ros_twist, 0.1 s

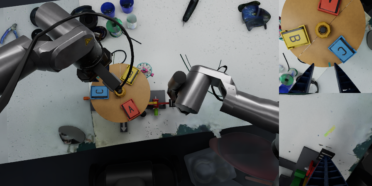R 318 -209 67, -1 1 -100, -90 -43 0, 0. L 434 56 197, -11 -10 -99, -66 75 -1, 47. Camera 241 -57 859, 17 -2 -99, -11 -99 0

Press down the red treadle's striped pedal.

right_twist: {linear: {x: -0.004, y: 0.006, z: 0.037}, angular: {x: 0.00, y: 0.00, z: 0.00}}
right_gripper: {position: 0.000}
left_twist: {linear: {x: 0.000, y: 0.000, z: 0.000}, angular: {x: 0.00, y: 0.00, z: 0.00}}
left_gripper: {position: 0.046}
